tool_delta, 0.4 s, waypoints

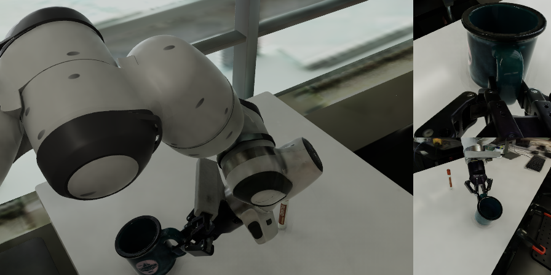R -56 812 645, -71 71 1, 1 -1 100, 26. Camera 891, 0 63 77, 100 0 0

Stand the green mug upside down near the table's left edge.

R563534464500469501474
